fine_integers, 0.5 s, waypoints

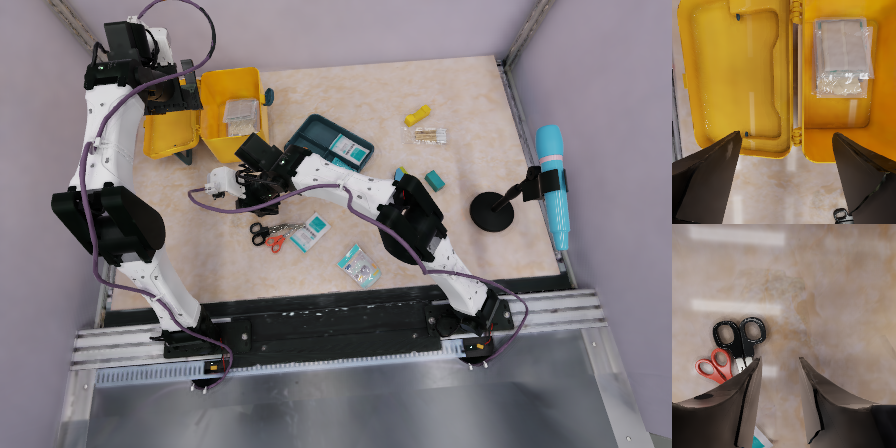R 300 176 68, -3 65 -76, 100 6 2, 36. L 520 329 191, 62 2 -78, 4 -100 0, 84. Camera -36 -3 840, 34 -1 -94, -8 -100 -2
30042,17614,6758,-17480,-18753,-6597,3590,52041,32880,19147,-29539,-565,-10314,8435

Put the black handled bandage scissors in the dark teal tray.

26452,18648,5662,-16278,-19633,-5635,8957,52013,32877,19125,-29534,-583,-10316,8411
